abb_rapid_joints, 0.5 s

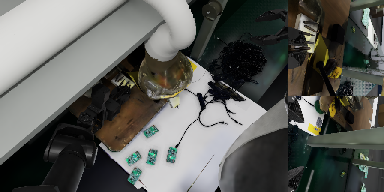R joints 31 -7 -60 -139 -1 43 77, 270 -454 230, 76 28 -59, 35 -94 1, 92. L joints 102 139 57 -79 69 -19 -25, 483 15 111, 18 -87 -46, -98 -21 1, 6. Camera 191 226 855, 27 -29 -92, -73 -69 0
T_ROB_R: MoveAbsJ [31.3,-7.3,-59.7,-138.8,-0.7,43.3,76.7], vmax, fine, tool0;
T_ROB_R: g_MoveTo 92.4;
T_ROB_L: MoveAbsJ [101.9,139.2,57.3,-78.8,68.6,-19.1,-24.7], vmax, fine, tool0;
T_ROB_L: g_MoveTo 5.7;

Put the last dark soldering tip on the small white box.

T_ROB_L: MoveAbsJ [102.6,139.8,57.6,-77.5,68.7,-20.0,-25.1], vmax, fine, tool0;
T_ROB_L: g_MoveTo 19.4;
